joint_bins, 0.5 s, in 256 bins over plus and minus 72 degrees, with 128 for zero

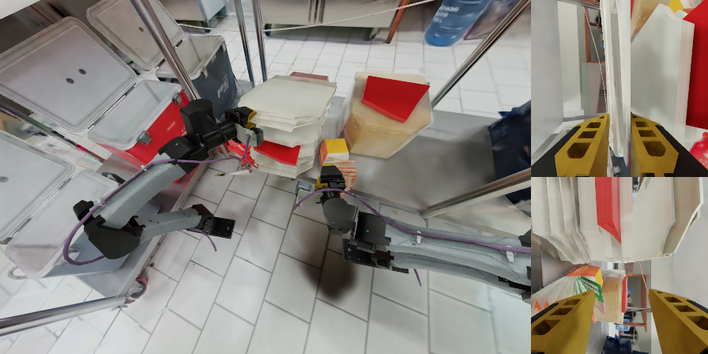R joints 79 58 26 16 64 -73, 199 -103 227, 96 23 -12, 13 -2 99, 63. L joints -29 61 58 -12 5 85, 316 136 339, 80 -55 -25, -27 5 -96, 18. Camera -75 -23 711, 43 19 -88, 18 -98 -12

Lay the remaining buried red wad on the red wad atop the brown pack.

135 168 148 150 138 126 175 128 128 128 127 128 128 0
